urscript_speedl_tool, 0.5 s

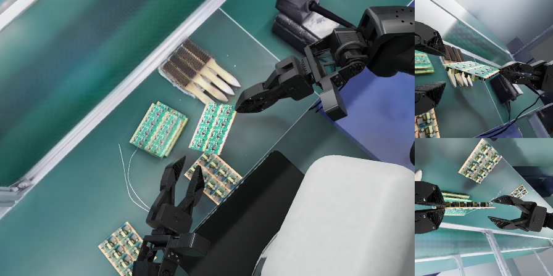R 73 841 209, -79 52 -33, -61 -75 27, 2. L -39 879 85, 30 31 90, 70 57 -43, 41. Camera 1030, 0 99 16, 100 0 0

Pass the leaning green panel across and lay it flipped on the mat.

speedl(in_tool([0.000, 0.000, 0.000, 0.00, 0.00, 0.00]), a=5) # right
rq_move(255) # right
speedl(in_tool([0.004, 0.007, 0.039, 0.34, 0.07, 0.42]), a=5) # left
rq_move(139) # left
